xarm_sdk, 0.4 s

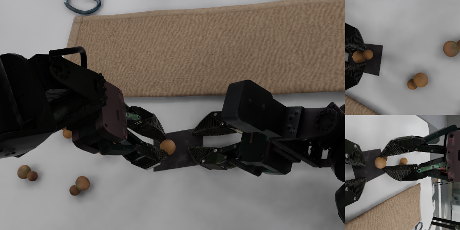R 395 88 9, 12 90 -41, 99 -14 0, 20. L 380 133 29, 4 -22 -97, 95 30 -2, 21. Camera 149 -211 710, 35 41 -84, 14 -91 -39
right.set_servo_cartesian([395.4, 87.9, 9.3, 179.8, -66.0, 82.4])
right.set_gripper_position(176)
left.set_servo_cartesian([380.0, 133.5, 28.8, -178.5, 12.9, 108.0])
left.set_gripper_position(189)

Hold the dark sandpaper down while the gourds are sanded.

right.set_servo_cartesian([391.1, 84.7, -0.7, 181.3, -64.8, 80.7])
right.set_gripper_position(169)
left.set_servo_cartesian([382.3, 134.3, 20.7, -179.9, 4.7, 109.6])
left.set_gripper_position(439)
